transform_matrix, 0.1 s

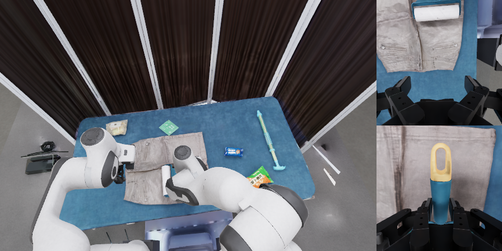R 356 -4 100, -1 1 -100, -100 -9 1, 27. L 338 252 313, 1 1 -100, -100 -2 -1, 85. Camera 45 -36 1181, 50 0 -87, -4 -100 -2
right matrix: 0.086 -0.996 -0.006 0.356 -0.996 -0.086 0.015 -0.004 -0.015 0.005 -1.000 0.100; gripper: 0.027
left matrix: 0.017 -1.000 0.012 0.338 -1.000 -0.017 0.005 0.252 -0.005 -0.012 -1.000 0.313; gripper: 0.085

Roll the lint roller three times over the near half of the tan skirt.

right matrix: 0.082 -0.997 -0.004 0.349 -0.997 -0.082 0.013 0.005 -0.013 0.003 -1.000 0.077; gripper: 0.000
